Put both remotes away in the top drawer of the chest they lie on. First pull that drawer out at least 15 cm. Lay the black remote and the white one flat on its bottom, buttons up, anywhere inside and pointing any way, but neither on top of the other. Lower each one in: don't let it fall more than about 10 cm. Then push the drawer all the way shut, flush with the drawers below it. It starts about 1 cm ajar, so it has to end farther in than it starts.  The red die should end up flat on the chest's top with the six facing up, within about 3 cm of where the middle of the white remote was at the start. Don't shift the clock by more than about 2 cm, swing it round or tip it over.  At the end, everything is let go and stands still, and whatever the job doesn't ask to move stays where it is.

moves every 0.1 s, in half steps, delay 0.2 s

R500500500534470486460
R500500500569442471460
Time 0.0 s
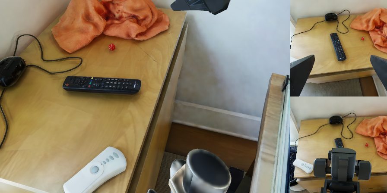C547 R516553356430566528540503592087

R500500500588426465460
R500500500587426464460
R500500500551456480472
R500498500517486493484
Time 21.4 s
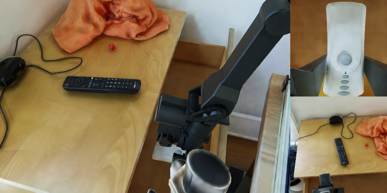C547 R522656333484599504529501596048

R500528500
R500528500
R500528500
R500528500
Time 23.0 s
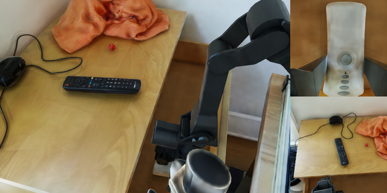C547 R523677333489599503529501596048

R500502500499500497540
R500502500500500500540
R500500500500500500532
R503500499500500500510
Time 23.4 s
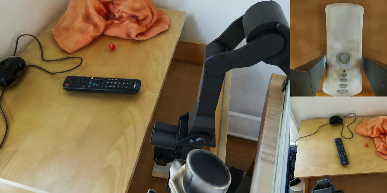C547 R523678334489599503530501596065

hold
hold
hold
hold
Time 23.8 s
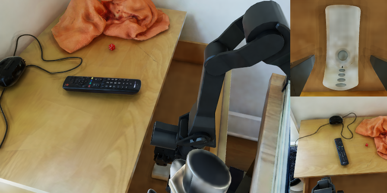C547 R523678334489599503530501596087

R502476501502500505500
R500450500504500514500
R500422500502500513500
R501406498501500507500
R500396500
R504396500501500503500
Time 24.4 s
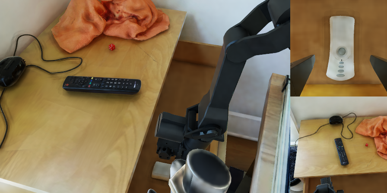C547 R522667333482598504529501596087

R498396504
R495398504501500503500
R475408521502498501500
R457420539502494501500
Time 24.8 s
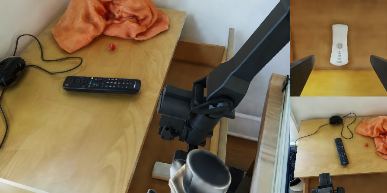C547 R522646334481598504529501596087

R442426551501490498500
R439428552499488497500
R438430553499490497500
R439432556499490497500
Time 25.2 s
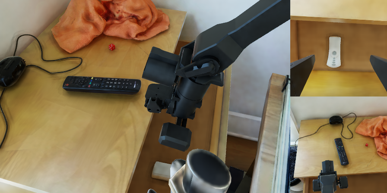C547 R513630341481598504525501597087

R439432556500490496500
R438430553500488496500
R438430553500488496500
R439432552500490496500
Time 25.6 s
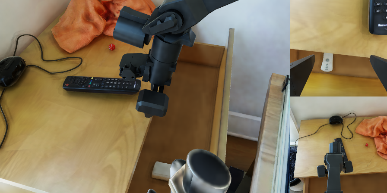C547 R501617352484599501518501598087

R465458532501494498500
R488486510
hold
hold
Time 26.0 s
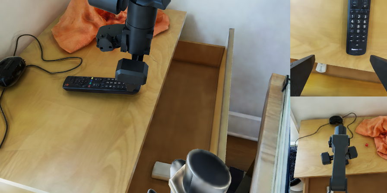C547 R491607360486599500512501599087

hold
hold
R495502506
R476508519
R457518534
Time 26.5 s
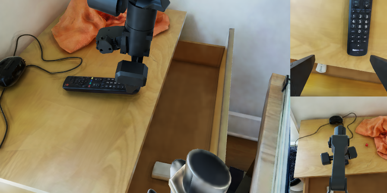C547 R491608360486599500512501599087

R448526543
R448532543
R458530537
R474520525
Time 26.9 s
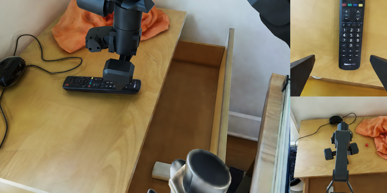C547 R483612367486599500512501599087

R488510510
hold
hold
hold
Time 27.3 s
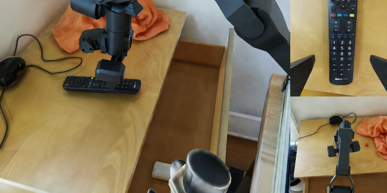C547 R479616371487599500513502599087

hold
R500508500
R502520501
R502526501
R500524500
R498522499
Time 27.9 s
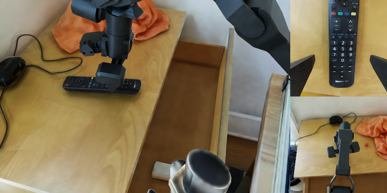C547 R479619371487599500512502599087

R497522501
R496522500
R496524503
R496518500
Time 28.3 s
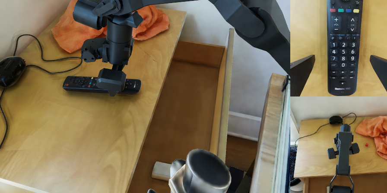C547 R479623371486599500512502599087

R497516501
R498508499
hold
R498500499499502502460
